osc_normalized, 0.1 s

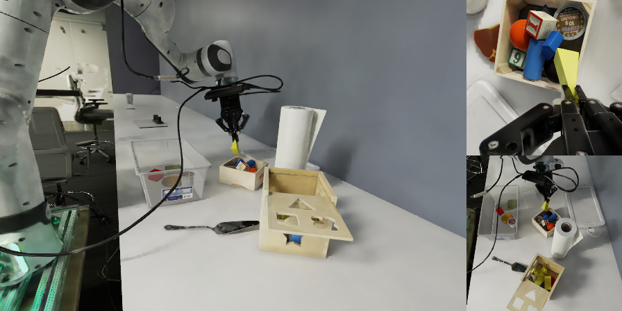R 616 136 133, 7 -29 -96, -74 62 -24, 8. Camera 217 -640 351, 43 85 -31, 90 -44 4

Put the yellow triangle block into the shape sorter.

[0.000, 0.000, 0.000, 0.000, 0.000, 0.000, 1.00]
